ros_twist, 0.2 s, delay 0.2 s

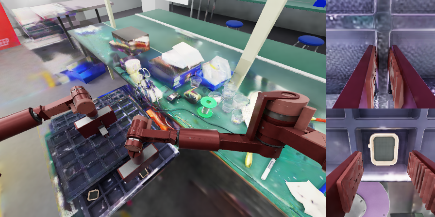R 478 102 -116, 5 5 -100, 65 -76 0, 41. L 645 308 -73, -1 0 -100, -64 76 1, 10. Base. Camera 293 -1 544, 65 0 -76, 0 -100 -1

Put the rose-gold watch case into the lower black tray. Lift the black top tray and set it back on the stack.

right_twist: {linear: {x: 0.006, y: 0.013, z: 0.042}, angular: {x: 0.04, y: 0.00, z: -0.01}}
right_gripper: {position: 0.041}
left_twist: {linear: {x: 0.000, y: 0.000, z: 0.000}, angular: {x: 0.00, y: 0.00, z: 0.00}}
left_gripper: {position: 0.000}
cmd_vel: {linear: {x: 0.000, y: 0.000}, angular: {z: 0.00}}
